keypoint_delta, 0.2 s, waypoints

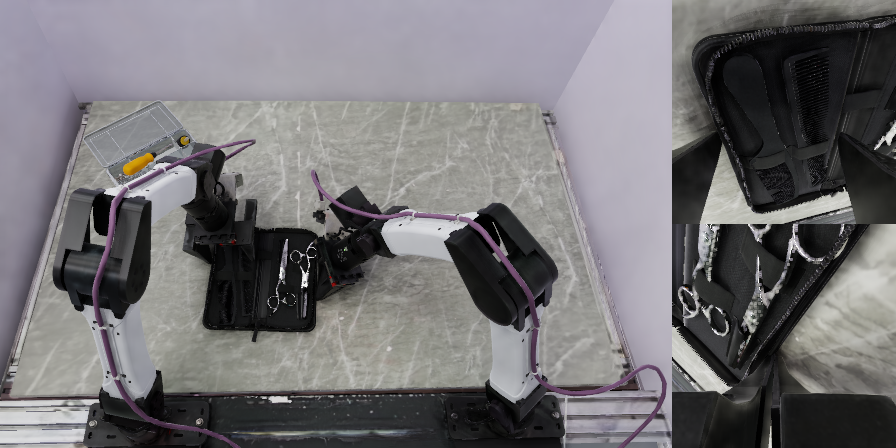R 3 945 408, -59 80 -4, 74 56 37, 0. L -179 936 482, 24 97 7, 97 -23 -3, 88. Camera 960, 3 86 51, 100 -4 0

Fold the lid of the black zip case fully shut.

R494499489498498503498498504 L505505501514491499508502504
